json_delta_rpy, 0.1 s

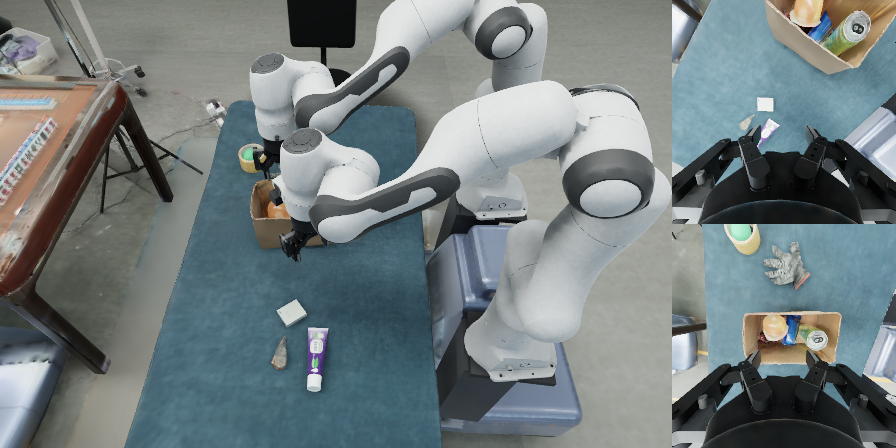R 576 -46 254, -1 0 -100, -98 -21 1, 72. L 470 175 254, 0 0 -100, -73 -68 0, 69. Camera 344 744 1101, 7 -60 -79, -99 -12 0

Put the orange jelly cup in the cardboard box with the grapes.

{"done": true}
